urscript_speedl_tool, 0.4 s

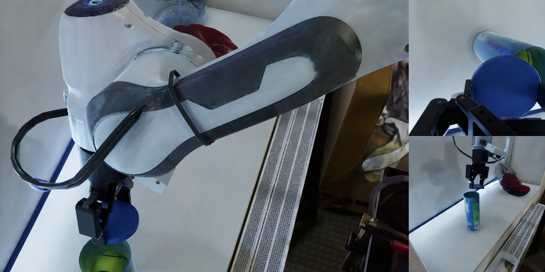R -138 613 345, -7 98 -20, -30 -21 -93, 74. Camera 848, 0 77 64, 100 0 0

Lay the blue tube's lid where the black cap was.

speedl(in_tool([-0.013, -0.110, -0.025, 0.18, 0.00, 0.00]), a=5)
rq_move(158)
